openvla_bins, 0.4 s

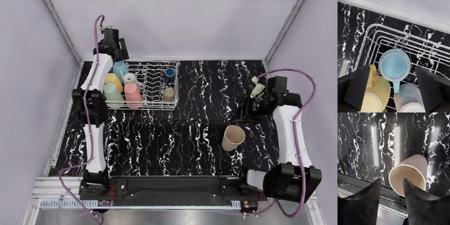R 284 26 857, -39 8 92, 90 21 37, 37. L -272 -280 1065, -21 -31 93, 96 -26 13, 77. Camera 952, -1 -50 -86

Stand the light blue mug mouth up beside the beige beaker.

129 129 127 128 130 127 110 128 133 138 121 137 147 255
